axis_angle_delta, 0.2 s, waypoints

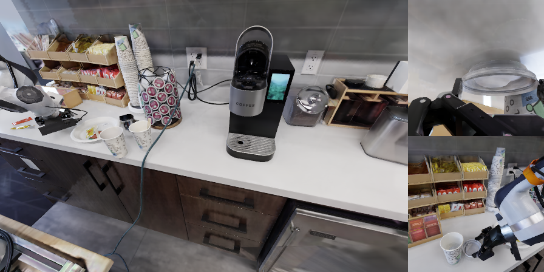R 543 411 22, 40 60 -69, -83 55 0, 88. Camera 57 -590 495, 75 26 -61, 31 -95 -3

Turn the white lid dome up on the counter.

position: 0.1 -0.1 -0.5; rotation: -0.74 0.53 0.41 0.6; gripper: 8.8
